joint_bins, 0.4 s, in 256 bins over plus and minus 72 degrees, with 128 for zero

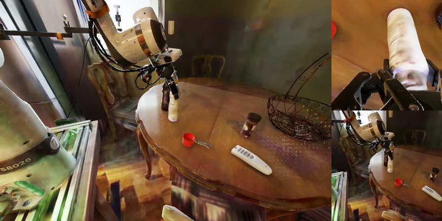R joints 18 5 -2 -145 -51 166 75, 497 166 153, 37 -7 -93, 19 98 0, 55. Camera 255 -316 412, 31 78 -55, 93 -37 1

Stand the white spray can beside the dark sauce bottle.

128 128 128 128 127 128 128 42
